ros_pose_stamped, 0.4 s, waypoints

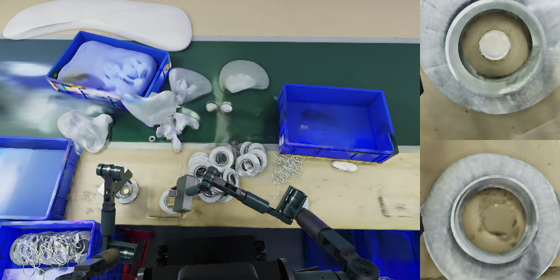R 366 175 73, 6 55 -83, 99 -14 -2, 80. L 422 414 64, 0 1 -100, 79 -61 0, 80. Camera 77 13 1282, 43 -2 -90, -5 -100 0
right_pose: {position: {x: 0.3657, y: 0.1746, z: 0.0734}, orientation: {x: -0.723, y: -0.626, z: -0.214, w: 0.198}}
right_gripper: {position: 0.0800}
left_pose: {position: {x: 0.4216, y: 0.4137, z: 0.0644}, orientation: {x: -0.897, y: -0.441, z: -0.002, w: 0.003}}
left_gripper: {position: 0.0800}

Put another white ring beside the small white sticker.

right_pose: {position: {x: 0.4007, y: 0.0724, z: 0.1280}, orientation: {x: -0.775, y: -0.523, z: -0.259, w: 0.243}}
left_pose: {position: {x: 0.4063, y: 0.3386, z: 0.0887}, orientation: {x: -0.973, y: -0.230, z: -0.008, w: 0.000}}
